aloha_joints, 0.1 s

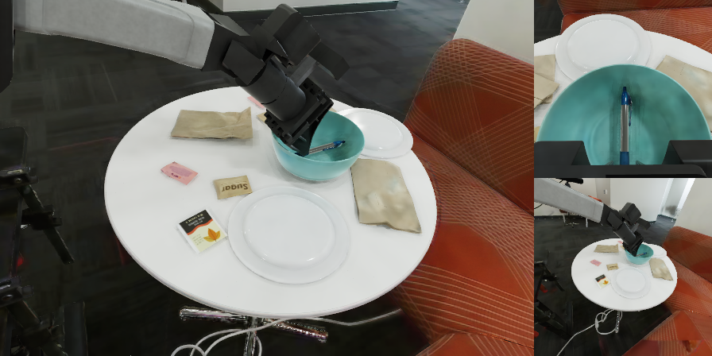R joints 1 153 134 -25 0 0, 651 9 45, 72 1 -70, 2 -100 0, 24. Camera 354 -393 416, 37 64 -68, 90 -44 8
[0.013, 2.674, 2.331, -0.429, -0.007, -0.001, 0.33]

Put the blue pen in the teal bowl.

[0.013, 2.664, 2.354, -0.432, -0.008, 0.000, 0.32]
